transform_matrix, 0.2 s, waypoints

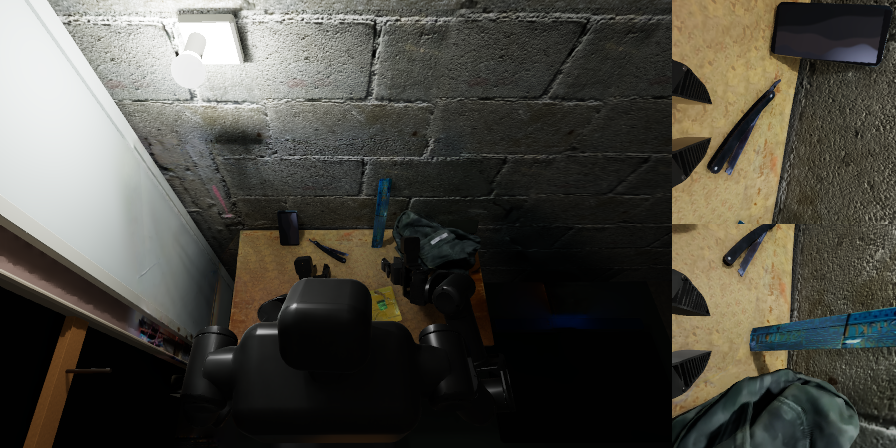R 392 -194 132, 62 22 -75, 17 -97 -15, 29. L 391 37 78, 75 -13 -64, 2 -98 21, 28. Camera -111 -20 1317, 48 0 -88, -1 -100 -1
right matrix: 0.763 0.166 0.624 0.392 0.030 -0.975 0.222 -0.194 0.645 -0.151 -0.749 0.132; gripper: 0.029
left matrix: 0.656 0.016 0.755 0.391 0.172 -0.977 -0.129 0.037 0.735 0.215 -0.643 0.078; gripper: 0.028

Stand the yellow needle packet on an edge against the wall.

right matrix: 0.794 0.165 0.585 0.382 0.038 -0.974 0.223 -0.203 0.607 -0.155 -0.780 0.125; gripper: 0.028
left matrix: 0.694 0.019 0.720 0.377 0.176 -0.974 -0.144 0.023 0.698 0.227 -0.679 0.076
